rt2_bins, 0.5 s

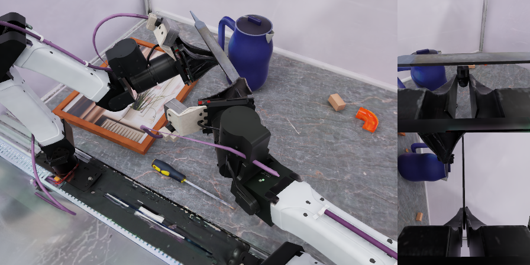R 225 -70 301, 82 57 0, -1 1 100, 4. L 324 37 261, 74 -62 28, -64 -77 0, 19. Camera -205 -227 716, 54 31 -78, 50 -87 0

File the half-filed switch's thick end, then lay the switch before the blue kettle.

0 128 128 128 128 128 128 255 128 128 129 128 129 129 255
